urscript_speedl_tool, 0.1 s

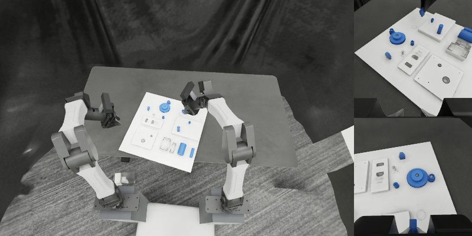R 57 879 529, -68 68 28, 43 6 90, 9. L -284 859 456, 75 61 25, 34 -2 -94, 28. Camera 961, 1 87 49, 100 -1 0

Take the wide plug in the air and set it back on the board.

speedl(in_tool([-0.030, 0.004, -0.018, -0.34, -0.14, 0.25]), a=5) # right
rq_move(255) # right
speedl(in_tool([-0.074, -0.002, -0.084, 0.14, -0.06, -0.10]), a=5) # left
rq_move(160) # left
